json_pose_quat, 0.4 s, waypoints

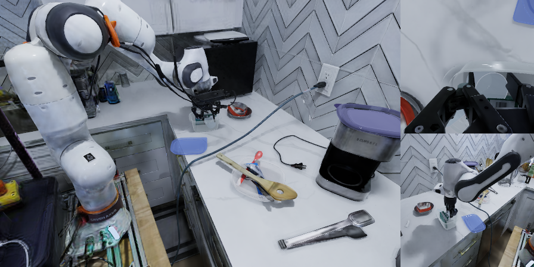R 518 179 53, 17 -5 -98, -93 32 -18, 48. Camera 125 -547 544, 35 75 -56, 89 -45 -4
{"arm": {"position": [0.518, 0.179, 0.053], "rotation": [0.053, -0.577, 0.812, -0.071], "gripper": 0.048}}

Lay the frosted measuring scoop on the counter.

{"arm": {"position": [0.496, 0.167, 0.145], "rotation": [0.046, -0.540, 0.837, -0.072], "gripper": 0.007}}
